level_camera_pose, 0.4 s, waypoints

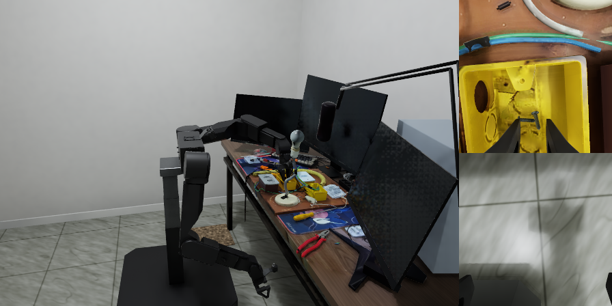R 170 1213 1373, 37 92 8, 19 1 -98, 99. L 296 759 1658, 6 94 -34, -98 0 -17, 19. Base. Camera 815, 0 34 94, 100 0 0
R542803593537592508519501402099 L574690664506594466402500483019 B500500500

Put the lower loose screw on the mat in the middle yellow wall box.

R542803593538592508519501402099 L573685667506594466401500484021
